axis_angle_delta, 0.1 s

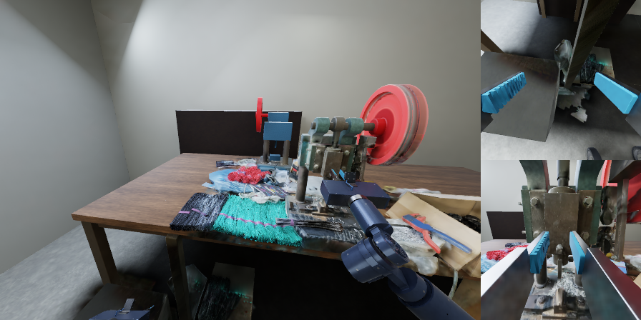R 704 -361 230, 98 -14 16, -14 -99 1, 27. L 568 398 -310, 72 -2 -69, -1 -100 3, 92. Base. Camera 133 -1 463, 95 0 -31, 1 -100 1

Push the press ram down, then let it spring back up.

right rotation: 0.03 -0.63 -0.78 0.2; gripper: 2.0
left position: 0.0 0.0 0.0
base: 0.0 0.0 0.0
